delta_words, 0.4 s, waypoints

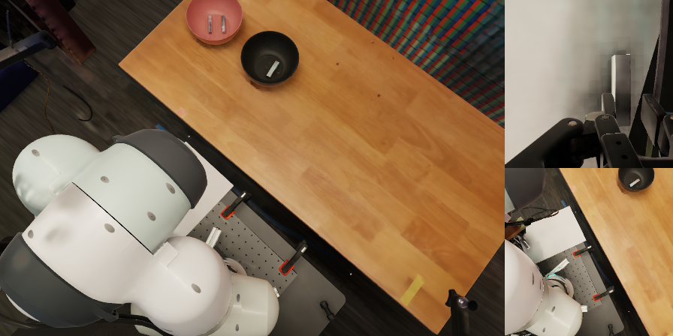R -338 998 36, 24 95 -19, -45 -6 -89, 22. Camera 1006, 0 98 20, 100 0 0

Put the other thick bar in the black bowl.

R right 2 down 1 tipaway 0 close 1
